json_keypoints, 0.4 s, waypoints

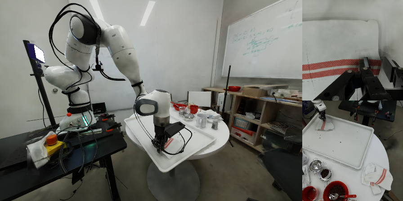R 344 -414 31, -6 -2 -100, -98 -20 7, 29. Camera 55 -798 465, 51 81 -27, 84 -54 -5
{"arm": {"points": [351.6, -410.9, 150.9, 367.9, -408.9, 29.6, 320.4, -418.7, 32.8]}}

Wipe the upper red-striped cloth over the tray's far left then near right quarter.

{"arm": {"points": [348.8, -410.7, 213.1, 372.2, -404.8, 90.9, 307.3, -419.6, 95.9]}}
